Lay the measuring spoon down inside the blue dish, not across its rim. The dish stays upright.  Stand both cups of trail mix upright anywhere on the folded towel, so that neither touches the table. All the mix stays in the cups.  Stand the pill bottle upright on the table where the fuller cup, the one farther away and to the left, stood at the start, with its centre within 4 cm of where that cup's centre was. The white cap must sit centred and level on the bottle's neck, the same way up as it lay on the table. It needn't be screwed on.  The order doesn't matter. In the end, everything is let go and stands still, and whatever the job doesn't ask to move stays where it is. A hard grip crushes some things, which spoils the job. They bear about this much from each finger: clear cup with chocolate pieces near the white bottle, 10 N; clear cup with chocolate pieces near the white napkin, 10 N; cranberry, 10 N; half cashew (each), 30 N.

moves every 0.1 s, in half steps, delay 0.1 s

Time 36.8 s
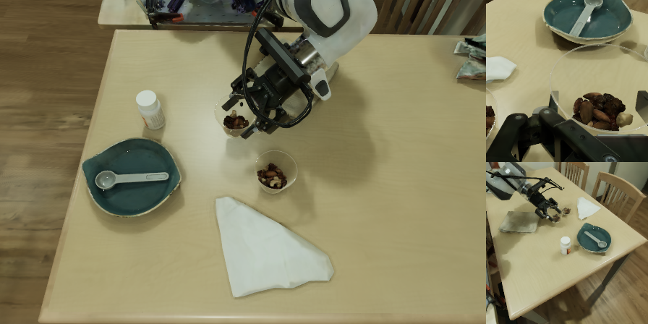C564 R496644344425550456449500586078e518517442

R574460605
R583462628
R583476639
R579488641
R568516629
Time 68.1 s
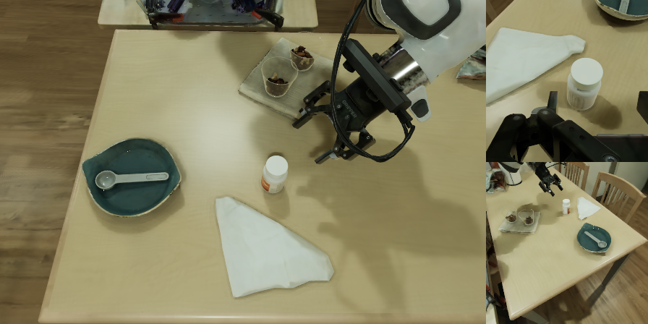C564 R530631322430564467458500591081e519529431

hold
hold
hold
hold
hold
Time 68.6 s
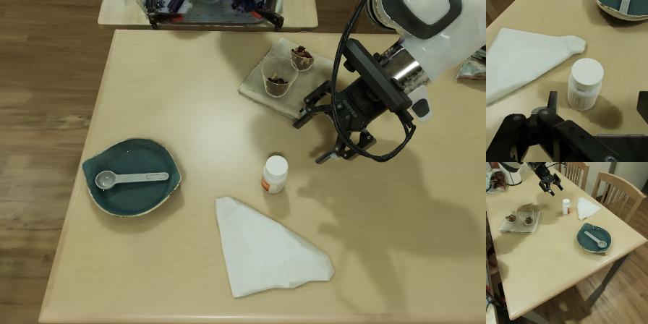C564 R530631322430564467458500591081e519529431

done
